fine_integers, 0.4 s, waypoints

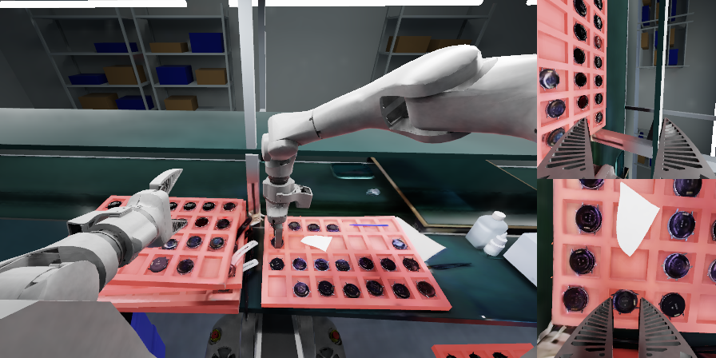R 260 -2 35, 0 0 -100, -100 -5 0, 43. L 180 244 275, 93 -2 -37, 37 1 93, 119. Base. Camera -236 26 602, 84 0 -55, 0 -100 0
26004,-201,3520,22787,-21616,-52,4335,18049,24355,27470,14769,14730,9883,11892,0,0,0

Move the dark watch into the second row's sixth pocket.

26022,-199,2953,22824,-21573,44,4420,18054,24351,27486,14767,14728,9884,11892,-22,-16,0
